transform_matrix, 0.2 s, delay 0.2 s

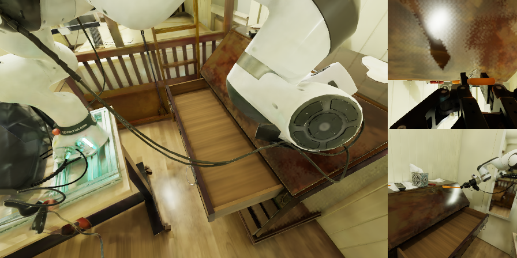R 662 -377 379, 68 58 -45, -66 76 -2, 21. Camera 253 -628 667, 25 65 -72, 90 -44 -8
matrix: -0.332 -0.655 0.679 0.662 -0.311 0.755 0.577 -0.377 -0.891 -0.020 -0.454 0.379; gripper: 0.021

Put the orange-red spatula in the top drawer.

matrix: -0.281 -0.843 0.458 0.567 -0.455 0.537 0.710 -0.306 -0.845 -0.008 -0.534 0.274; gripper: 0.000
